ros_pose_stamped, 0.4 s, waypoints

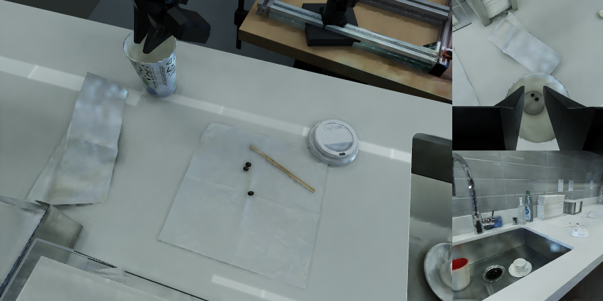R 319 -435 127, 36 -48 -80, -80 -59 0, 24. Camera 720 -320 516, -46 3 -89, 3 100 2
pose: {position: {x: 0.3189, y: -0.4349, z: 0.1272}, orientation: {x: 0.847, y: -0.429, z: 0.282, w: 0.140}}
gripper: {position: 0.0236}

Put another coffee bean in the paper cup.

pose: {position: {x: 0.3189, y: -0.4299, z: 0.1533}, orientation: {x: 0.839, y: -0.424, z: 0.305, w: 0.153}}
gripper: {position: 0.0238}
